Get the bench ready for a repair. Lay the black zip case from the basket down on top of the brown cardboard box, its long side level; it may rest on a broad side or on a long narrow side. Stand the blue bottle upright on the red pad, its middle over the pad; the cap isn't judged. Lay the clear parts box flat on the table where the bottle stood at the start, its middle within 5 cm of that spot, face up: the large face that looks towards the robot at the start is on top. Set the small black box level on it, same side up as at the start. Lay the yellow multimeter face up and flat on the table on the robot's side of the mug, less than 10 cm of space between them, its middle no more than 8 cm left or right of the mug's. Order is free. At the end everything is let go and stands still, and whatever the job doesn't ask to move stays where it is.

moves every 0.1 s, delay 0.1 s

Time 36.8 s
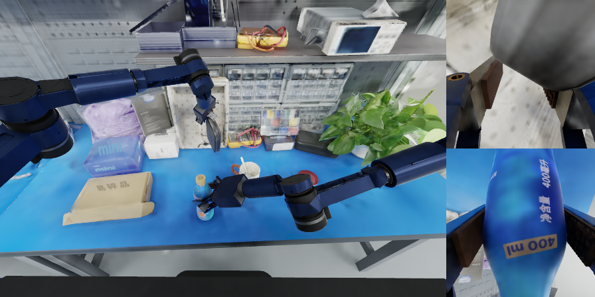C543 R478633337430564532458500409059 L479616428493573568440551439035 E500543

hold
hold
L500500500500500500506
hold
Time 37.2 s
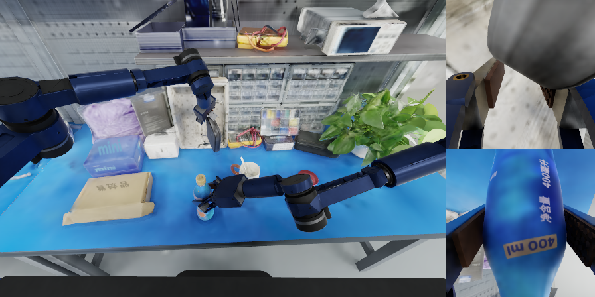C543 R478633337430564532458500409059 L479616428493573568440551439032 E500543

hold
L500501500500500500506
hold
hold
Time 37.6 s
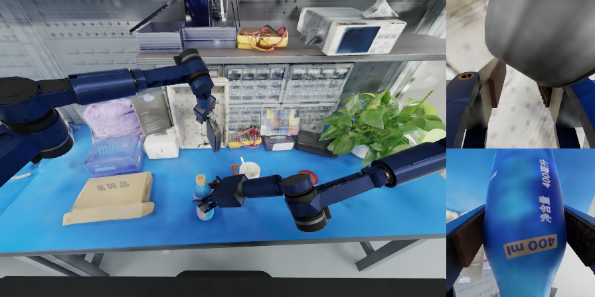C543 R478633337430564532458500409059 L479616428493573568440551439027 E500543

L500500500500500500506
hold
hold
L500501500500500500506
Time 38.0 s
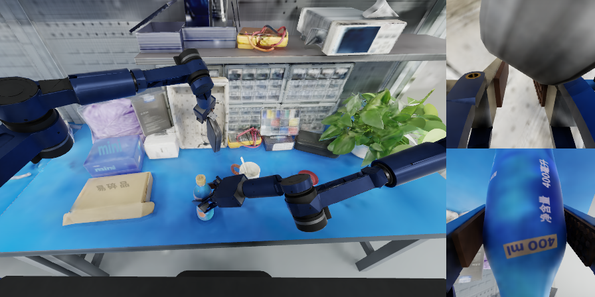C543 R478633337430564532458500409059 L479616428493573568440551439023 E500543

hold
hold
L500500500500500500506
hold
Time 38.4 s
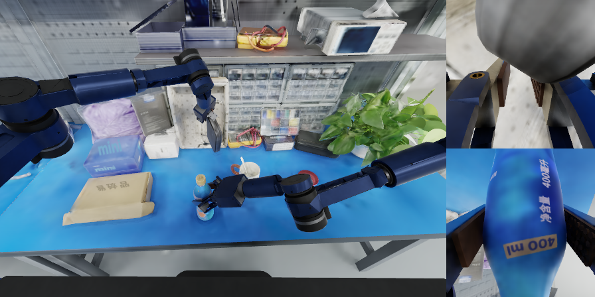C543 R478633337430564532458500409059 L479616428493573568440551439020 E500543

hold
R501500500
R501499499500500500514
R502498499500500500511
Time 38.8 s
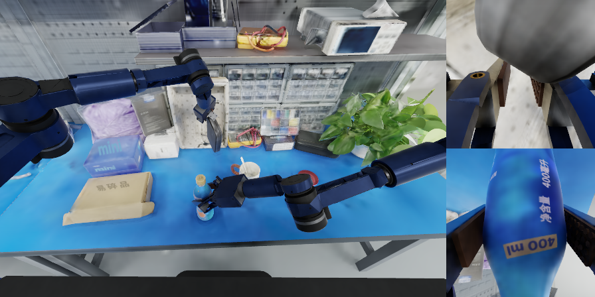C543 R478633336430564532458500409061 L479616428493573568440551439020 E500543

R506495497500500500514
R510491496500500500507
R516485494500500500505
R521481492
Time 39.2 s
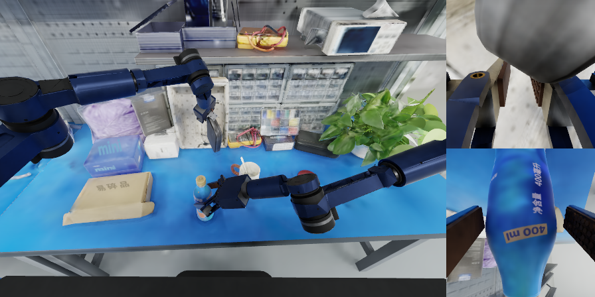C543 R482629333430564531459499409074 L479616428493573568440551439020 E500543

R523479492
R524479494
R522479503501504500500
R521479512502508500500
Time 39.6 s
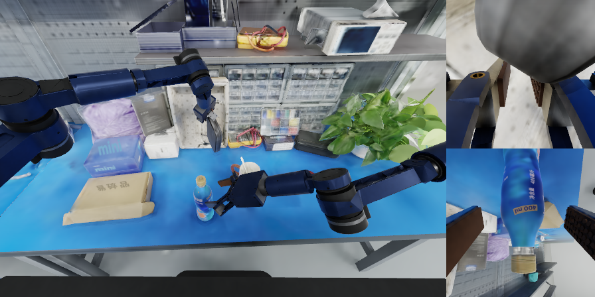C543 R492621332431564533456500410074 L479616428493573568440551439020 E500543

R517481522503511499500
R514483531503513499500
R511484533503513500500
R510485535504513500500
